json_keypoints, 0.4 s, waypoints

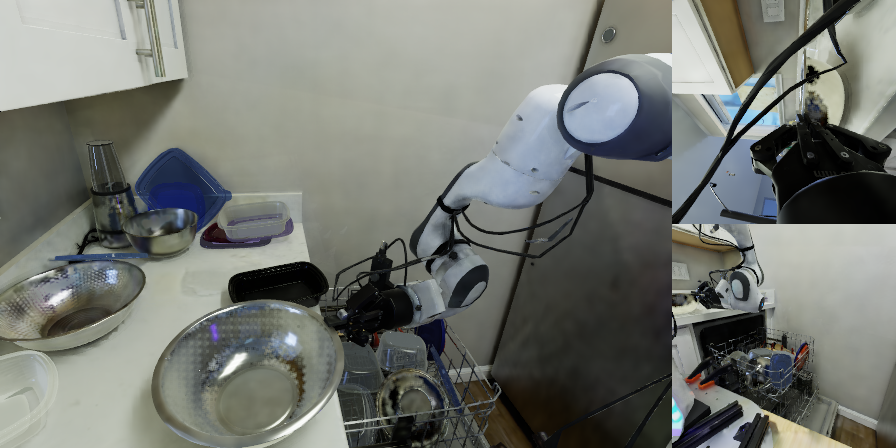R 355 383 99, -25 96 13, -3 13 -99, 6. Camera -110 522 516, 87 -26 -42, -27 -96 4
{"arm": {"points": [385.0, 268.0, 83.5, 355.7, 381.5, 112.2, 354.8, 384.9, 86.6]}}

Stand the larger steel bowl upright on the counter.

{"arm": {"points": [390.6, 247.7, 85.6, 362.0, 357.5, 143.2, 359.3, 368.2, 59.1]}}
